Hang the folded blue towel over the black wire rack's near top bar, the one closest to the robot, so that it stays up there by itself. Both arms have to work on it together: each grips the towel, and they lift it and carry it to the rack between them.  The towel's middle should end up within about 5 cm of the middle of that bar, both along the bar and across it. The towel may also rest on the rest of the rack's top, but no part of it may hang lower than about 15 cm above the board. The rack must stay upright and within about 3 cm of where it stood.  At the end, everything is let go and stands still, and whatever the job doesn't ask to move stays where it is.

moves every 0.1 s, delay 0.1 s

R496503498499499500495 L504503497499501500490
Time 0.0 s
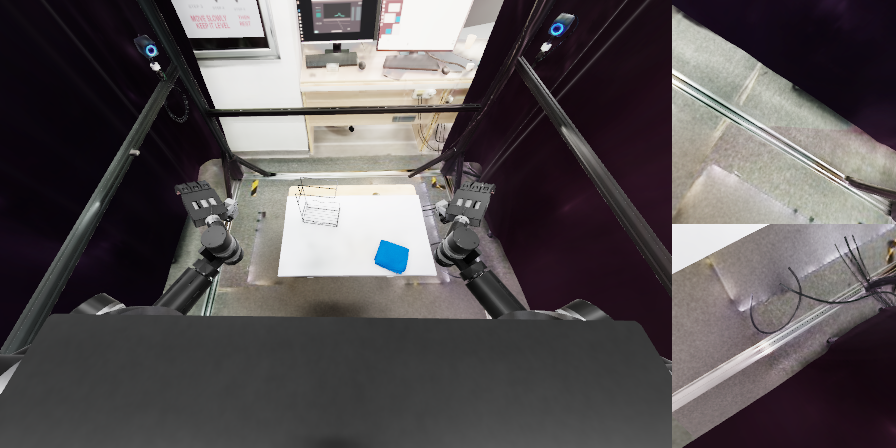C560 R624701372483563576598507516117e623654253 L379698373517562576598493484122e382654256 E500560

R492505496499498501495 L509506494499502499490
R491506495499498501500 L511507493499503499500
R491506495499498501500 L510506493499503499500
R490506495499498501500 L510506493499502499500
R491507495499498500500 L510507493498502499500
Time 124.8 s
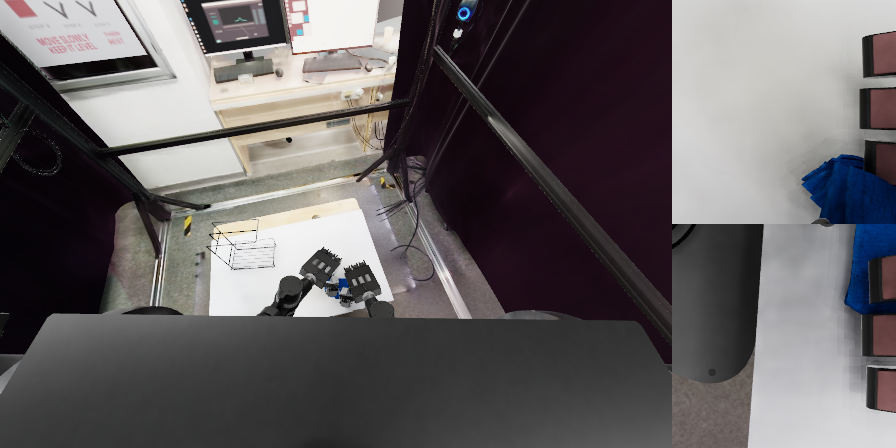C559 R514753311425565509554554565051e584651235 L487745321574565482530444422051e428642235 E500560

L501504506500501499490
L501504505500501500490
L500503505
L501501503
L500502502500500500493
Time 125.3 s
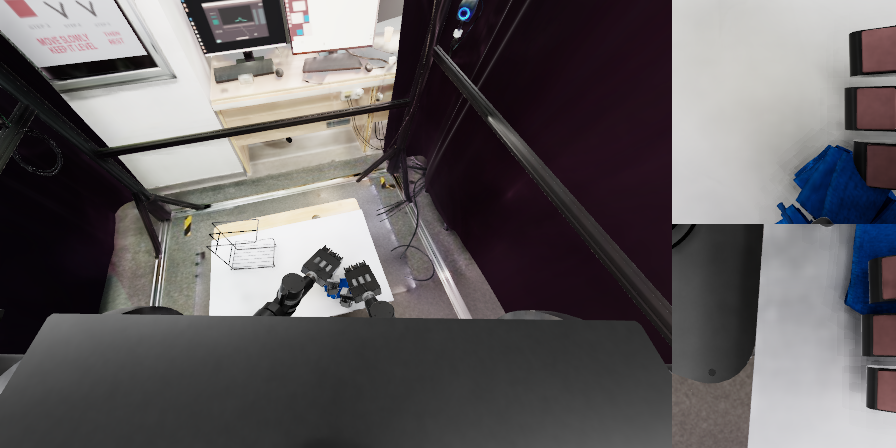C559 R514753310425565509554554565051e584651235 L488747323574565481529444422040e426643239 E500560

L500503503500500500493
L500503503
L500502503
L499502503
L500502502500500500493
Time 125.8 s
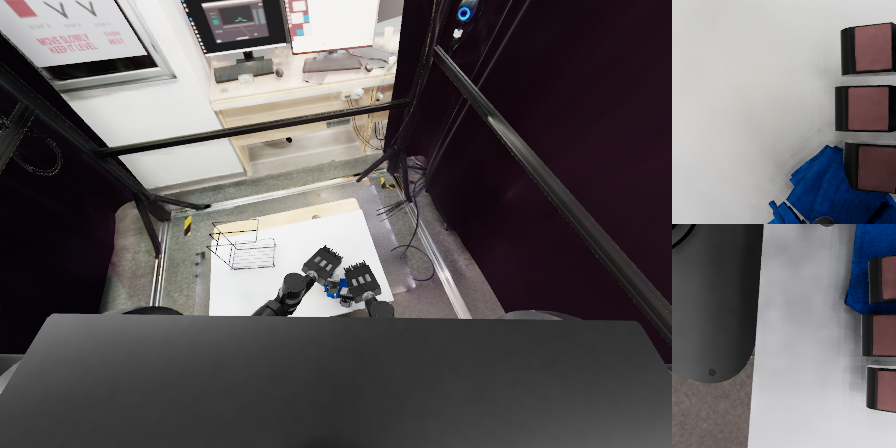C559 R514753310425565509554554565051e584651235 L488749325574565481529444422033e424644242 E500560

L500502502500500500493
L500502502
L500501502
L499501502
L500502502
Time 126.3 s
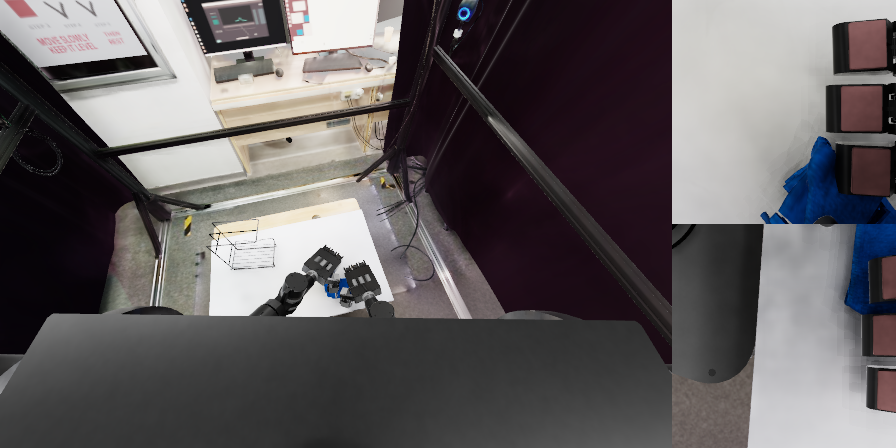C559 R514753310425565509554554565051e584651235 L488750325574565481529444422025e423645244 E500560

hold
L499501501500500500493
L499501501500500500493
L500501502
L500501502
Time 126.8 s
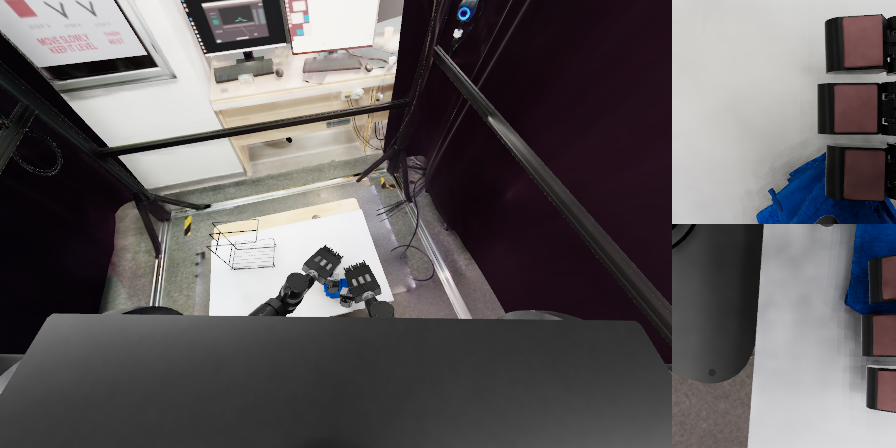C559 R514753310425565509554554565051e584651235 L488750326574565481529444422018e422645246 E500560

L499501502500500500492
L500501501500500500492
L500500501501500500495
L500499501500500500493
hold
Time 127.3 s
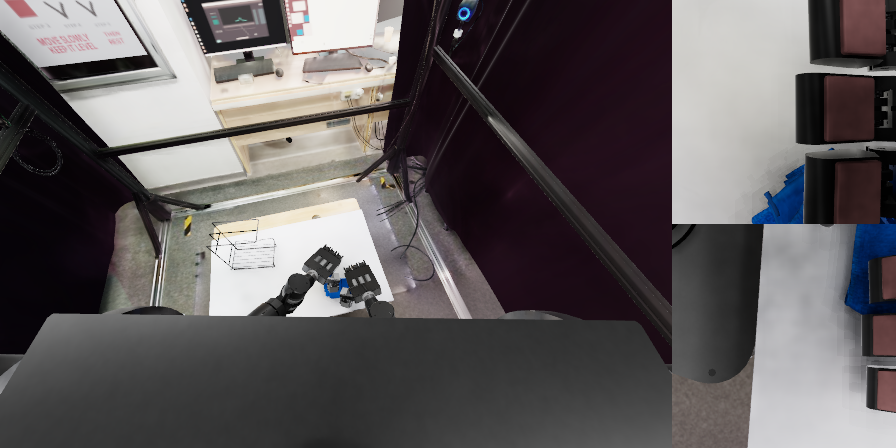C559 R514753310425565509554554565051e584651235 L488751327574565481529444422000e421646247 E500560

hold
hold
hold
hold
hold
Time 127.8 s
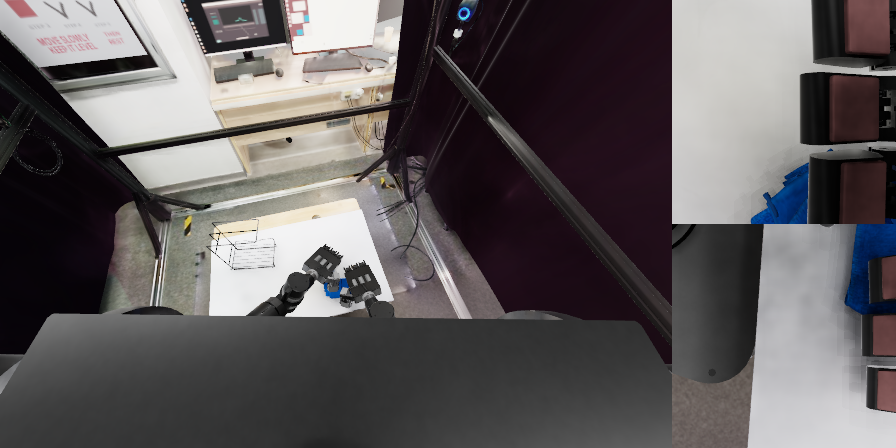C559 R514753310425565509554554565051e584651235 L488751327574565481529444422000e422645247 E500560

hold
hold
R502494500499499500500 L498498500501499500514
R503488501 L496495501501498500514
R504487501499499500500 L495495501500498500506
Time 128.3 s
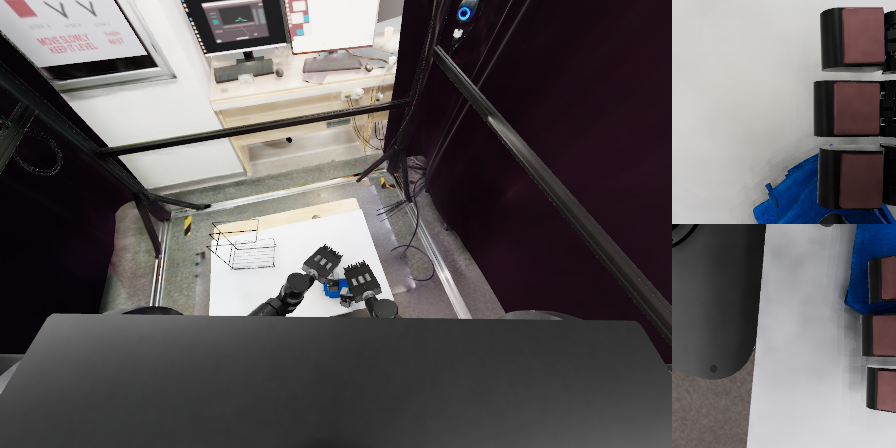C559 R515751311425566507553554565051e585651233 L488750327574565482529445422012e422645246 E500560

R501492500 L497497501
R502495505 L498498501500498500516
R504494510500499500500 L497497502500498500515
R504493511500498501500 L497496502500498500500
R504493512 L497496502500497500500
